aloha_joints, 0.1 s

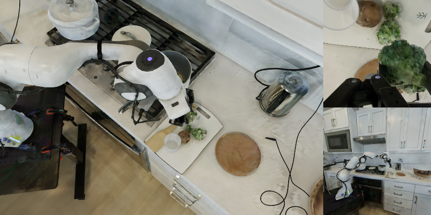R joints -12 38 -2 -60 1 119 22, 811 -187 179, 35 -8 -93, 56 82 14, 41. Camera 664 -519 955, 6 44 -90, 99 -13 0
[-0.204, 0.655, -0.032, -1.041, 0.011, 2.083, 0.378, 0.47]

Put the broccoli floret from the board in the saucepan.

[-0.152, 0.578, -0.025, -1.104, -0.009, 2.012, 0.404, 0.01]
